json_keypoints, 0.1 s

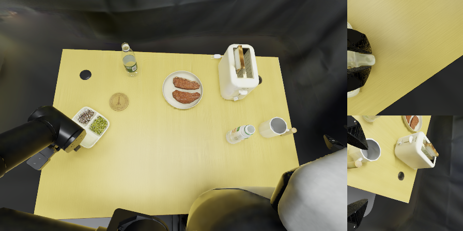R 275 -446 245, 76 29 -58, 37 -93 2, 92. L 253 598 29, -4 31 -95, 59 77 22, 24. Camera 150 201 866, 28 -7 -96, -2 -100 7
{"right": {"points": [184.2, -481.1, 314.1, 254.3, -393.6, 243.4, 296.4, -497.8, 245.7]}, "left": {"points": [258.0, 560.7, 143.5, 266.0, 614.6, 34.4, 240.1, 580.8, 24.6]}}

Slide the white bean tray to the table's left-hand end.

{"left": {"points": [296.1, 580.4, 144.1, 304.6, 625.1, 32.6, 289.9, 612.2, 28.1]}}
